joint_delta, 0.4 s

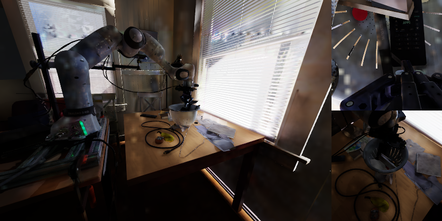R joints 19 50 -16 -77 20 127 -28, 735 114 154, 1 9 -100, -42 91 7, 0. Camera 171 -675 387, 40 87 -28, 91 -42 0

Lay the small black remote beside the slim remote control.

R496524507515503511502540
